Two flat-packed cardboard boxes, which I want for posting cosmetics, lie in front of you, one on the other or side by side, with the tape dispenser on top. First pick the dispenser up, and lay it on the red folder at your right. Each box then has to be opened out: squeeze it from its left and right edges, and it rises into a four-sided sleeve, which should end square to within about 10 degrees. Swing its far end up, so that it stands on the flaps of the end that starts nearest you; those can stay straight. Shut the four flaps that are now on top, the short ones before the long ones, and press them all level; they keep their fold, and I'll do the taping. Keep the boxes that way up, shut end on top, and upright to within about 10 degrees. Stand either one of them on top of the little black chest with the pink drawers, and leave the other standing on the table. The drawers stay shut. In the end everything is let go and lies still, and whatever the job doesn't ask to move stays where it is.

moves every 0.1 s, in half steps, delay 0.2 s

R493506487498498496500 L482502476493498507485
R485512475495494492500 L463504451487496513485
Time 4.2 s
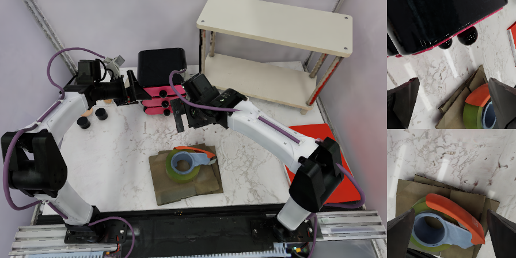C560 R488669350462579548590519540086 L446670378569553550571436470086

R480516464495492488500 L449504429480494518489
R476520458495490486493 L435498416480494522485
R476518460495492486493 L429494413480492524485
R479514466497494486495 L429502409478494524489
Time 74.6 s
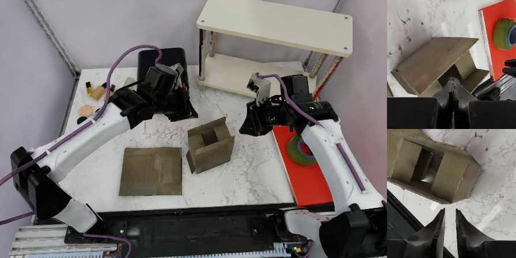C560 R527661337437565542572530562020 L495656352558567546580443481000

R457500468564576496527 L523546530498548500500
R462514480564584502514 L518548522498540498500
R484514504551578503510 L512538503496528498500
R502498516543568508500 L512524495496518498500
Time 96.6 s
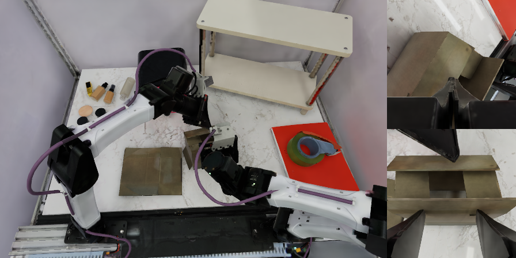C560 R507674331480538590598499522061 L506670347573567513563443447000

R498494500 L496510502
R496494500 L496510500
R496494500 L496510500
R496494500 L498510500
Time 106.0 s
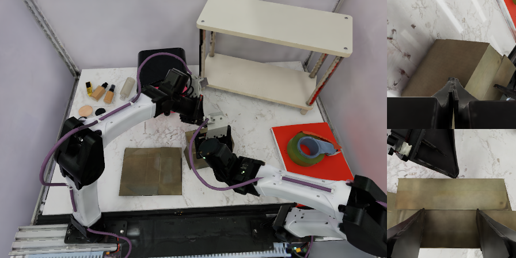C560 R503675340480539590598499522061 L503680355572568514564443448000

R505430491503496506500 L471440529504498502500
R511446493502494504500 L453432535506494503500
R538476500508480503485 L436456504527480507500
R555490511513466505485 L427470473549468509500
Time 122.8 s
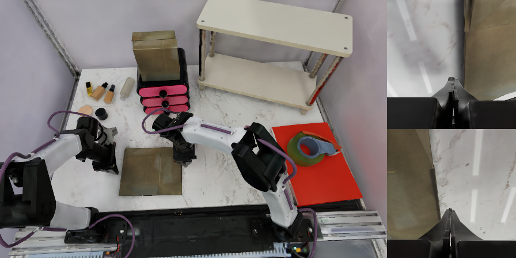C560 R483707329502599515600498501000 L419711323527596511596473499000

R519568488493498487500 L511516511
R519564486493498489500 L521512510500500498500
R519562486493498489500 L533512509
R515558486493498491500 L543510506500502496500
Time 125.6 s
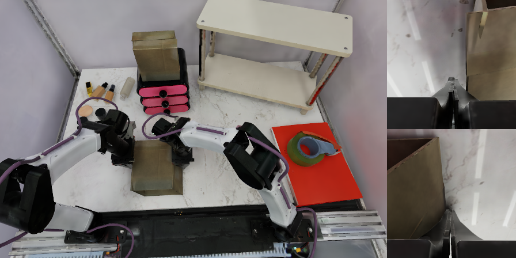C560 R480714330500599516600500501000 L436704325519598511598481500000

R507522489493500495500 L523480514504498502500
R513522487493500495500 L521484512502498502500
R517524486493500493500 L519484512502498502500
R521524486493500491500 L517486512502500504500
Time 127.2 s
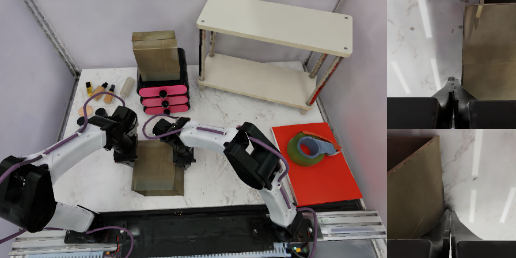C560 R482714329503599514600497501000 L437700326508599512600492501000

R511522493495498494500 L506498503
R511522493495498494500 L506498503
R511522493495500494500 L506498503
R511522493495500494500 L506500503
R509522491495498494500 L506500503
R509522491495498494500 L506500501
R509522493497498494500 L504500502
R509522493497500494500 L504500500
R510522495 L504500500
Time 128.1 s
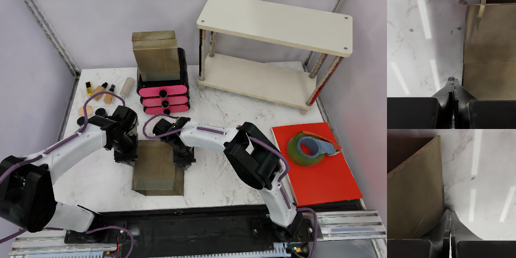C560 R483714328503599514600497501000 L437700326509599512600491501000

R509522493
R509522493
R504506496497496510500 L512500501499500494500
R498490498499494526500 L520498500501502492500
R490486499498492542500 L532498501501502488500
R474480503500490556500 L534500503501502488500
R459478510502488564500 L526502501499500488500
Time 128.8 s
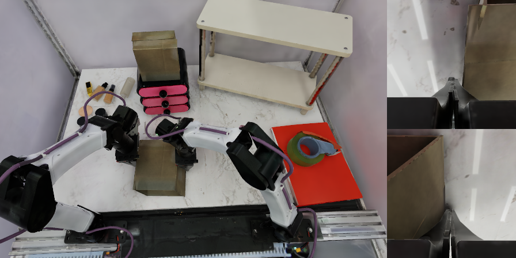C560 R485714327501599512600499501000 L440700327513598513599487500000

R447476513505486568500 L522504502499500488500
R443476514506486562500 L516506498499500490500
R443474514508486556500 L514508497499502490500
R449474513507488548500 L501514492497502492500
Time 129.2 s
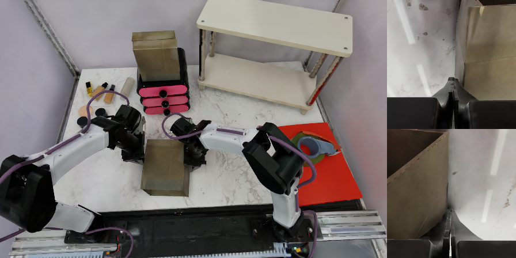C560 R487714327482598511598518502000 L447699328524596514597476499000

R457474512508488539500 L491516491497502492500
R475470511506488536500 L473524489497502488500
R493470509505490530500 L458526486496504482500
R501462510497490534500 L453530489492504477500
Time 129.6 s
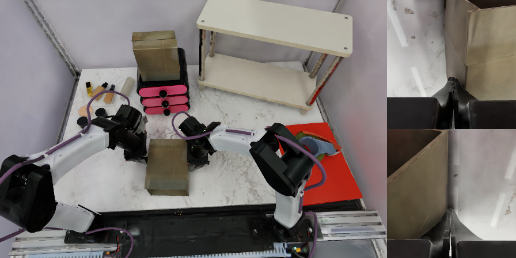C560 R487714327471595510596529503000 L449699328531594514595469498000

R507458509489492535500 L451532489487508473500
R497454514478492544500 L465538487477510470500
R485454510469490549500 L480548482465512467500
R478460498476488541500 L485542473468512479500
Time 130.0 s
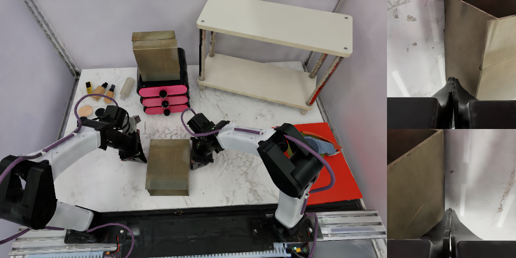C560 R490711328461592507592539502000 L447700330547587512588453501000

R473470495483488530500 L488520477481512490500
R475478490492488521500 L484502479494510499500
R477484494496490517500 L478500482496506504500
R482488498497492514500 L474506478495504509500
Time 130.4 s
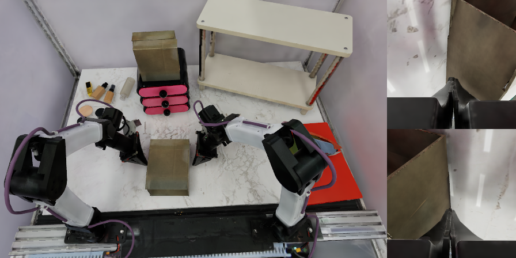C560 R490707330449586498586551497000 L447705330560580500580441505000

R482488500497492512500 L472510477493504511500
R484490500499494510500 L474510478495502511500
R486492501501496508500 L478508480493502511500
R492496501 L484508483495500511500
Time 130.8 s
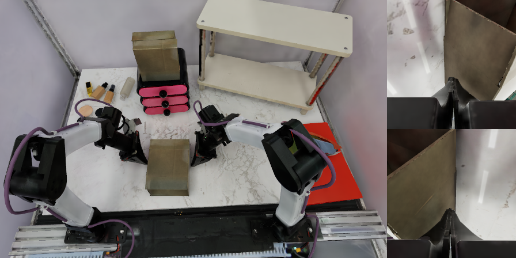C560 R489706329445584495584555498000 L447705330561579500579439503000

R496498504 L489506487497500508500
R499498506 L493504493
R498500504 L496502496
L500502496
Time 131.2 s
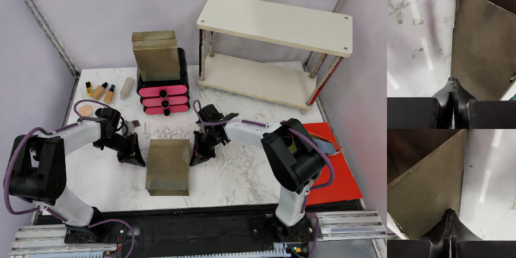C560 R488706329443582494582557499000 L445705328558582498582442504000

L500504496
L502502496
hold
hold
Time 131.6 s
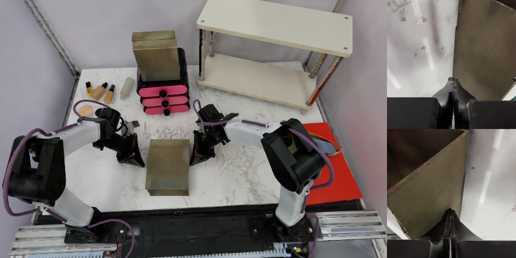C560 R487705329443582494582557499000 L444706328557582498582443504000

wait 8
R498500496 L520500502500502498500
R493500493500504500500 L538498500500504498500
R489498493 L544496500500506496500
R485496491500504504500 L544496502499506494500
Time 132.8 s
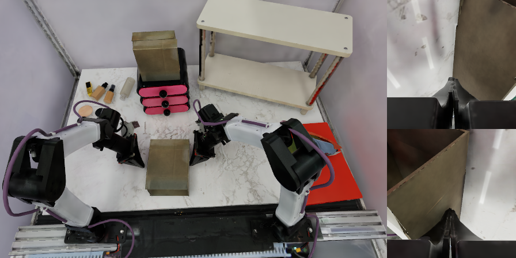C560 R487705329443582495582557499000 L445706327557582497582443504000

R485488493 L531490507499502494500
R485480495503502506500 L523484510499500492500
R485456495503500508500 L519462512501500492500
R483434496503500508500 L521440512501500492500
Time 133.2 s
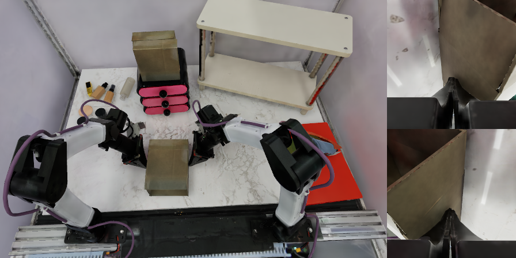C560 R486706329443582495582557498000 L449706326557582495582443502000

R487408495509500507500 L523414514507500491500
R490386499513498509500 L527396513513502491500
R498378504527498509500 L535394511523502492500
R507380505537498508500 L543398510531502493500
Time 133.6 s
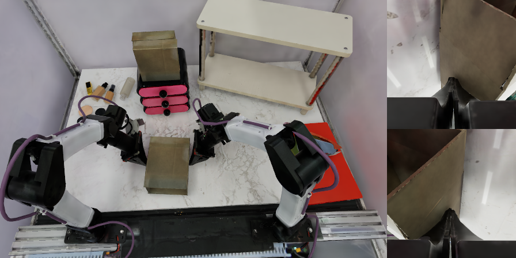C560 R487701329443582497582556497000 L450700328557582497582443502000

R515390507547496509500 L552406513540502494500
R519398510553494509500 L556410519548500495500
R523420510555492509500 L559422526552496495500
R525442510555490509500 L562432534558494494500
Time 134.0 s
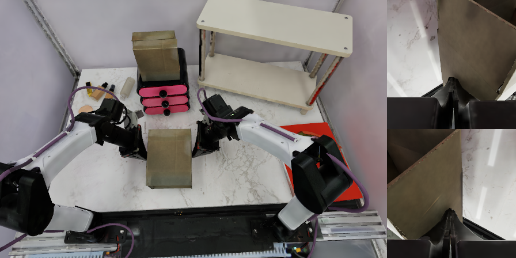C560 R490686331443581511582557506000 L453686327557582509582443492000

R525460514555486509500 L562448536560490492500
R524464524559486508500 L560460538560488494500
R523460532563484510500 L560464542560486494500
R523456534565484512500 L561458548564484494500
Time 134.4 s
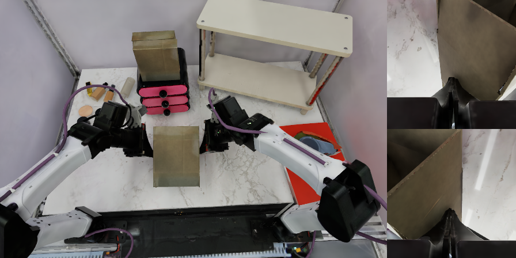C560 R497679330442577527582554521000 L459679326556578529583448478000

R524454536567484511500 L561454550565482491500
R524454536567484511500 L559448552567480491500
R524456536569484511500 L557446553569478491500
R523458534569482511500 L557444551569478491500
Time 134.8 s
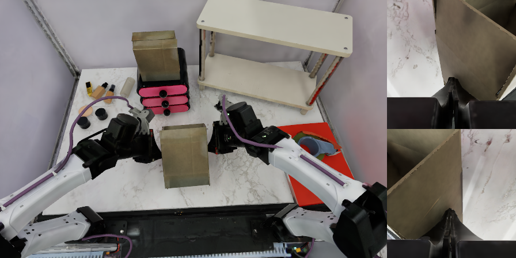C560 R503677332439567542579547538000 L466678326554570548584457468000

R521466532568482513500 L555450549569478491500
R519468528568480515500 L551452547569476491500
R517472526568478515500 L547456546570476493500
R514470523570476515500 L545460544570476495500
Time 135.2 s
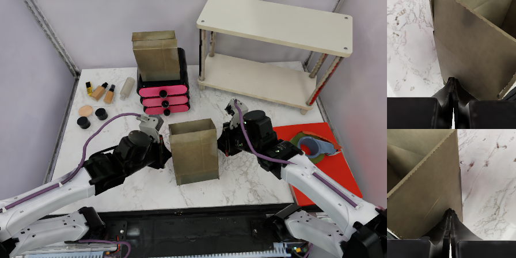C560 R510676336436553556577537553000 L473677327551556566586468460000

R502464518556478515500 L532460541556478494500
R498460516554478513500 L528456537554480493500
R497458514552480513500 L526452536550480493500
R501464510550480513500 L529458527548484493500
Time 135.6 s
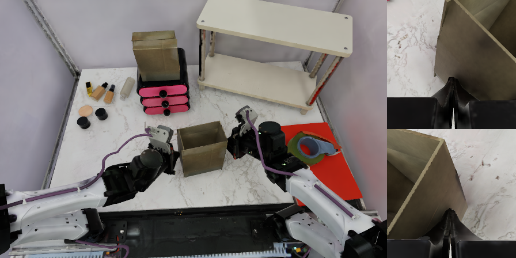C560 R515678339432537563573527563000 L479678329546539579589481458000

R496470502539482510500 L528462519537488492500
R494466501539482510500 L524460518535488490500
R494468501537482508500 L522458516535488490500
R498478500537482508500 L525466512535490492500
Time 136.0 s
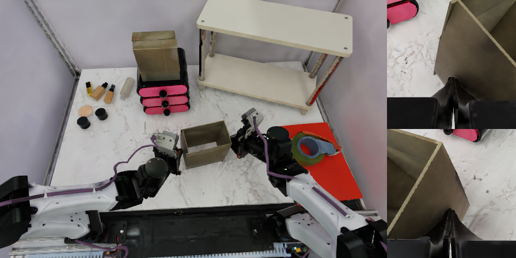C560 R518677341429525566571519568000 L481678331541526587591491460000

R498482498535480507500 L529470507534492495500
R495480494533482507500 L525468508529494491500
R489474493527482505500 L519464506523494490500
R485472489522484504500 L513462505517496488500
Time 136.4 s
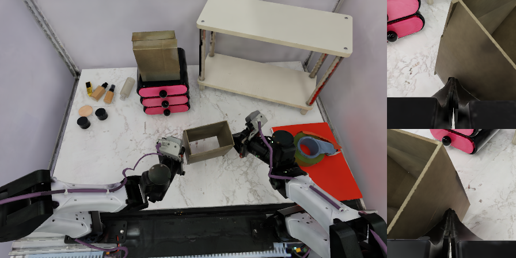C560 R520678343427515567569512572000 L483678333538516591593498462000

R485476489516486502500 L510468503511498489500
R487484487510486503500 L512476501507500489500
R486490485508488501500 L512480499505500491500
R486494485506488501500 L514484499505502491500
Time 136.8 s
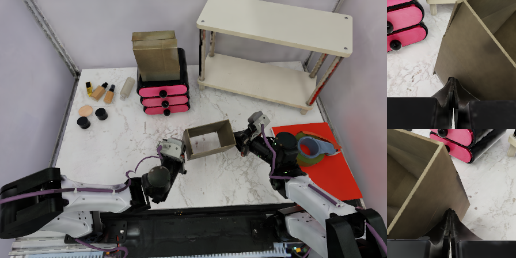C560 R520675343426509567567508573000 L484676334536510593593499464000

R489500487502490500500 L514488497503502494500
R489502487500490500500 L514488497503504494500
R489504489498492500500 L514488497501506494500
R491504489496492502500 L514490497501506494500
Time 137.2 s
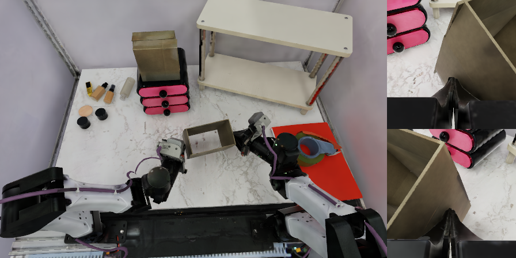C560 R520674343425506566566504575000 L484675334534508594594499466000

R491506489496492502500 L514492497499506494500
R491506489496492500500 L514492495499508494500
R491508489494494501500 L514494495499508494500
R491506489494494501500 L516494494499508494500
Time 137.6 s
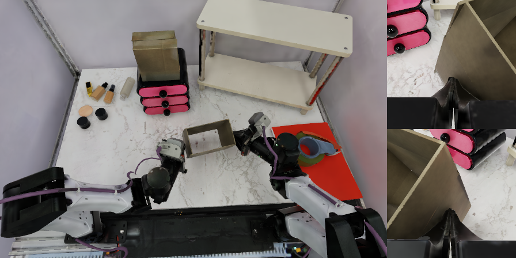C560 R520673343425506565566504575000 L484674334533507594594499467000

R491506489494494501500 L516494494499508494500
R489526491480494498500 L514510499485508489500
R489544495463494494500 L514528501468508485500
R488560497451494491500 L514542503456508482500
R488564501444494487500 L517546504448508479500
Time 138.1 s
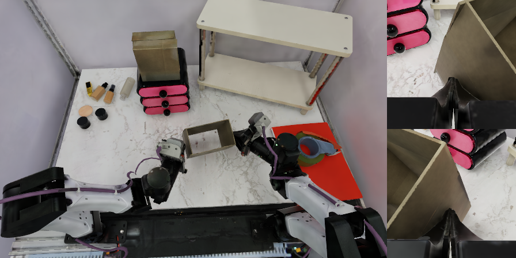C560 R520675343424507565565505575000 L483675334533508594594498467000

R490560501451496489500 L519542504452508479500
R491560495457496490500 L520542500458508480500
R493552491469498493500 L520534494470508483500
R495540492480498496500 L520522496480506484500
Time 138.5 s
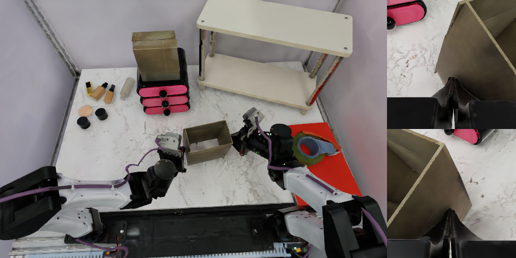C560 R519683344424524561565518574000 L483683335534525591594488468000

R504526498484500498500 L510514495485504487500
R512520501486500497500 L501514494487506489500
R527512505488502497500 L487510489487506491500
R537508510487502495500 L471514487485504495500
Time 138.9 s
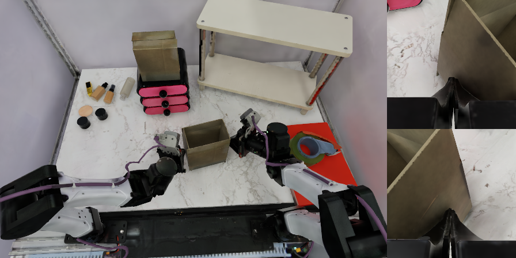C560 R519688344424530558565522573000 L483687335534530589594482470000

R544504518483504492500 L455512488481500496500
R549500525481508490500 L441514496478494500500
R545496526466508485500 L438512498462492500500
R540498518452506483500 L441510496448494499500
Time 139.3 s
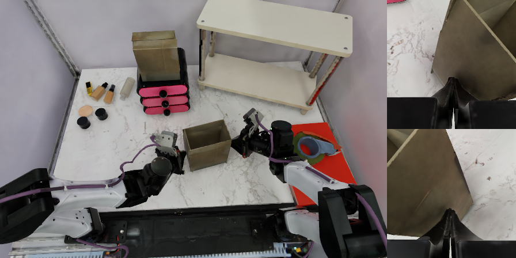C560 R522688343422532554562527574000 L483685333542531585590475465000

R529498507432504479500 L455490494431500495500
R521502494417502478500 L473462491420504486500
R516508476405500475500 L482452482412508483500
R514510460397498474500 L483456468402512482500
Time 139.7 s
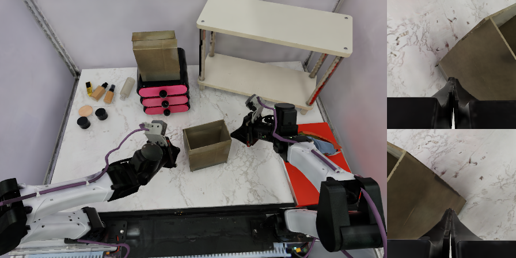C560 R524683349423543547562536570000 L478680335544544578588462471000

R517516452417498478500 L478492458421510492500
R519520448442500480500 L477524454440506502500
R523522447464502481500 L475548450459504508500
R521516464478504484500 L475540466471500511500
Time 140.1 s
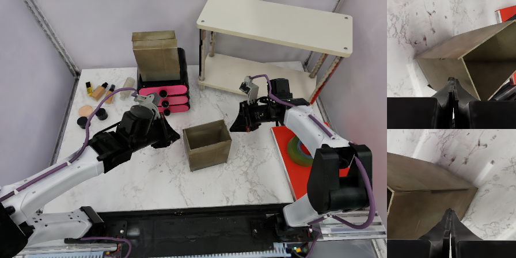C560 R524681351424560525562556555000 L479667337555558560580443482000

R520510480488504485500 L476526482481496508500
R519508488492504485500 L475522490485494508500
R517508492494504484500 L478516496489492507500
R516504496497502488500 L482510500493494507500
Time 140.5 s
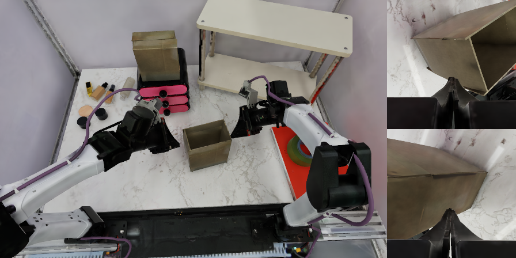C560 R524683346425563518563560549000 L479671332556565551580442485000

R510500501499502492500 L490504499496496504500
R506498501 L494500503
L499494506
L499492508
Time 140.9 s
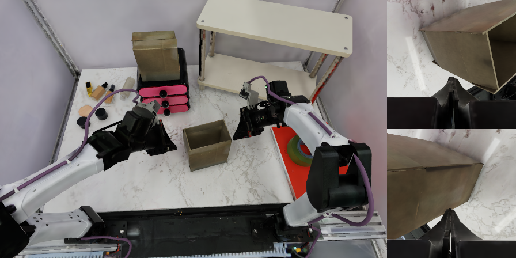C560 R526683345429568517566558547000 L476673331553570548582444490000

L501492506
R498496502 L500496504
R498496502
R498496502
